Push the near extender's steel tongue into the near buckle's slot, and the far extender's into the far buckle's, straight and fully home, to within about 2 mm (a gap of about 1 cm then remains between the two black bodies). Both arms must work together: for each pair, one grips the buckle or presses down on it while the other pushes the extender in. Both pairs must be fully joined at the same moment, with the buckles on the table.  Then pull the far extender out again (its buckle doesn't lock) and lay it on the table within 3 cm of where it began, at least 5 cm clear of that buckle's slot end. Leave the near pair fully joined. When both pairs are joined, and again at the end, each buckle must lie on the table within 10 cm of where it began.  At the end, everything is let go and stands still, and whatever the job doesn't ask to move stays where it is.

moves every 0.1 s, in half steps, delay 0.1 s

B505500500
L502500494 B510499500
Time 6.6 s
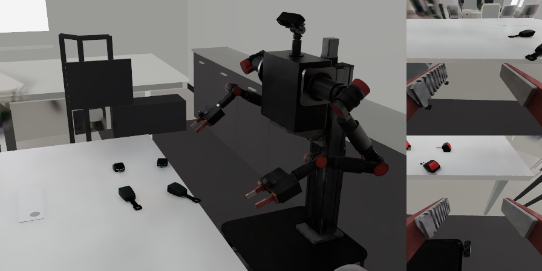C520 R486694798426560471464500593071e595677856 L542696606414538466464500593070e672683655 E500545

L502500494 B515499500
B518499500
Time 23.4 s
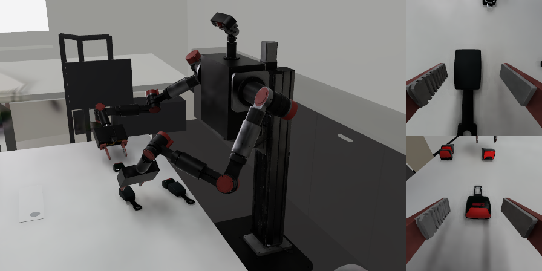C520 R399703725539556427412500453070e434665808 L425703650464572559586500551070e518669588 E500545

R495498502 L497498501
hold
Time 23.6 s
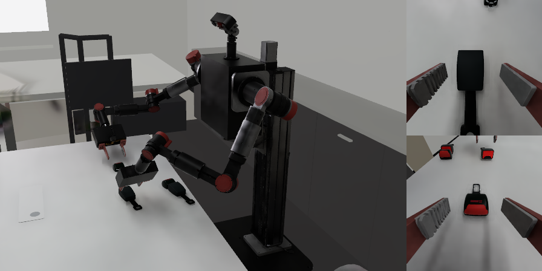C520 R398702725539556427412500453070e433664808 L424703650464572559586500551070e517669588 E500545

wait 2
R503508493500502500500 L491504507
R505518487 L482510512
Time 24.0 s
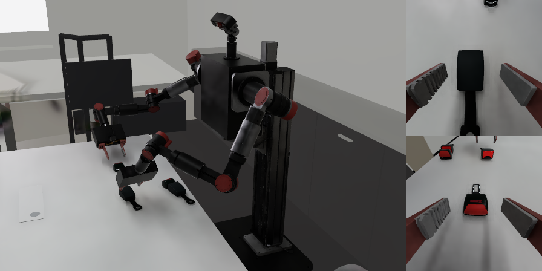C520 R398703725539556427412500453070e433664808 L424703651464572559586500552070e516669589 E500545

R507530483502504501500 L482522519502500501500
R509538478502506501500 L482534523
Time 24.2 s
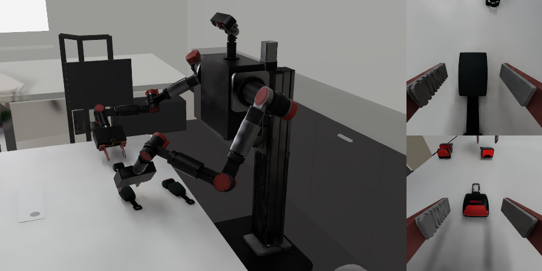C520 R399705724538556427411500454070e434665807 L422705652464571560586500552070e515668590 E500545

R510532480 L487532521
R509526484 L491526516
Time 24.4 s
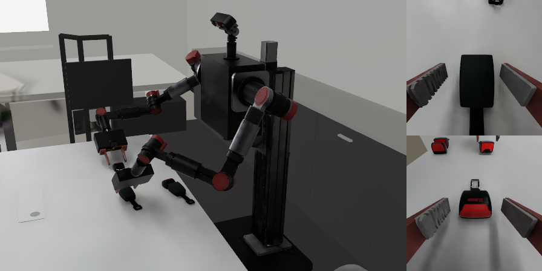C520 R400709722537557427411500455070e435667806 L419708654463571560585500552070e514669593 E500545

R504518489 L494518510
R503512493 L496510509
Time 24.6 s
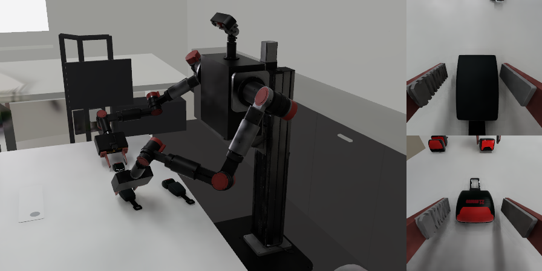C520 R400711720537557426410500455070e436668805 L419710655463571560585500552070e514669594 E500545

R501504498500500500460 L498504506501500498460
R500500500500500500460 L500502500500500500460
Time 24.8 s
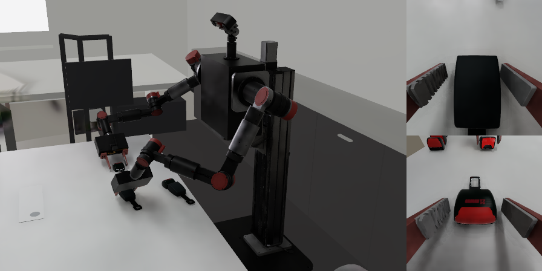C520 R401712719537557426410500455065e436668805 L418712656463571560585500552065e514669595 E500545

R500500500500500500460 L500500500500500500460
R500500500500500500460 L500500500500500500460
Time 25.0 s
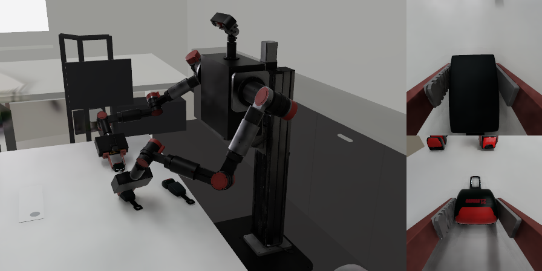C520 R401712719537557426411500455050e436668805 L418712656463571560585500552049e514669595 E500545

R500500500500500500460 L500498500500500500460
R498500499500500500460 L500500500500500500460
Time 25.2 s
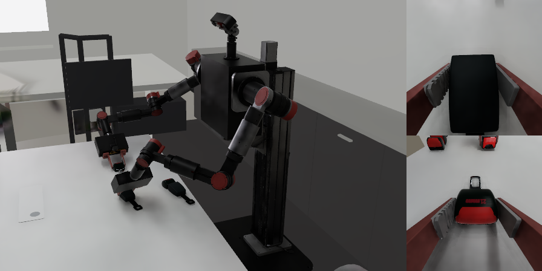C520 R401712719537557426410500455050e436668805 L418712656463571560585500552050e514669595 E500545

R501494486 L500500500502502501490
R504488474 L500498500500504500490
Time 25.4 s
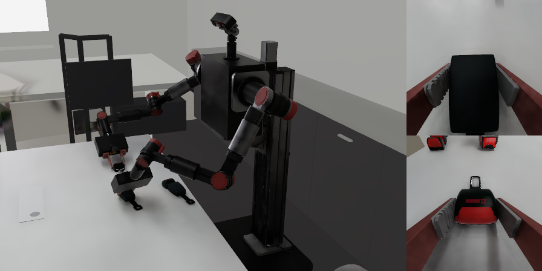C520 R401712719537557426410500455050e436668804 L418712656464571560586500552050e514669595 E500545

R508488443 L500498500500508500490
R511490414 L500500500500512500490
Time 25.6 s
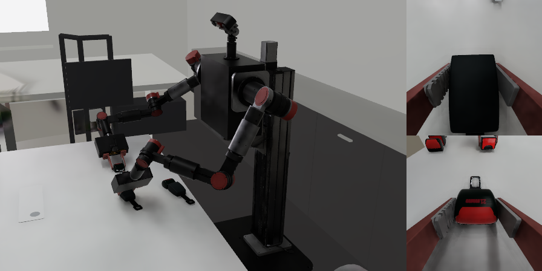C520 R401712715537557427410501456050e436668802 L419712657465571561587500550050e513669595 E500545

R515494398 L500500500500510500490
R517498393 L500500500500510500490
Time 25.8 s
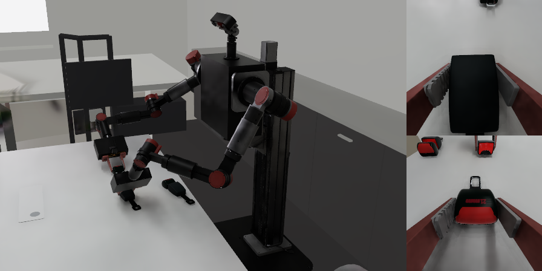C520 R403711705537557427411500455050e436668796 L418712657467571563589500546050e511667595 E500545

R518502406500502500490 L500498500500510500490
R518506417 L500498500500508500490
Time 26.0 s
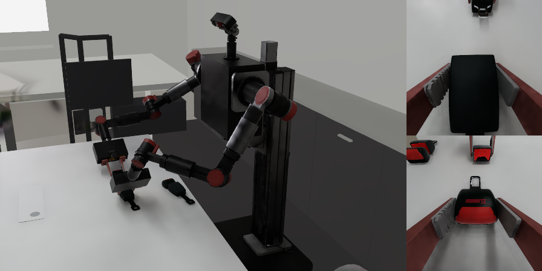C520 R405711694536557427410500456050e436667788 L418712657469571564590500543050e510666595 E500545

R519506432
R516506448
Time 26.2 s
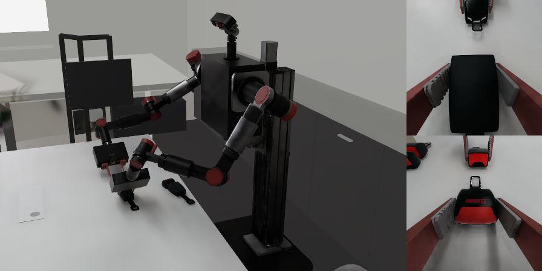C520 R406712686536557426410500456050e436667783 L418712657471571564591500542050e509666595 E500545

R511506466
R508504480
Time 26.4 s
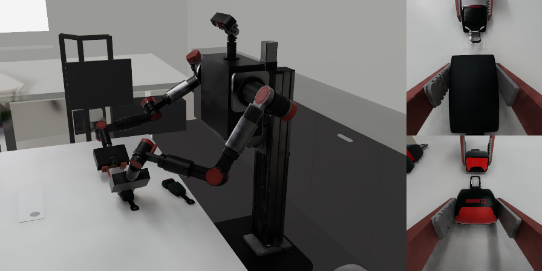C520 R408712681536557426410500456050e437666779 L418712657471571564591500541050e509665595 E500545

R504502489
hold
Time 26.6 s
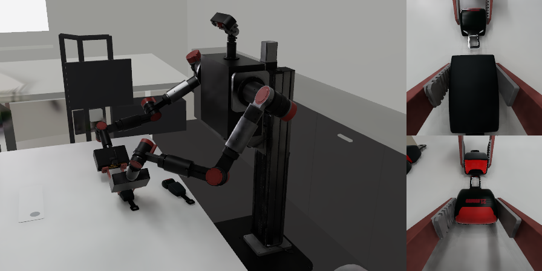C520 R408712679536557426410500456050e437666778 L419712657471571564591500541050e509665595 E500545

hold
hold
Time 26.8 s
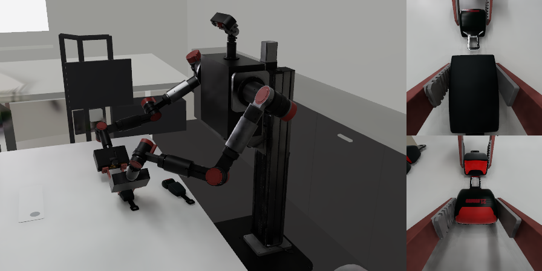C520 R408712679536557426410500456050e437666777 L419712657471571564591500541050e509665595 E500545

R501500496 L500500500
R504502491 L500502500
R507500483
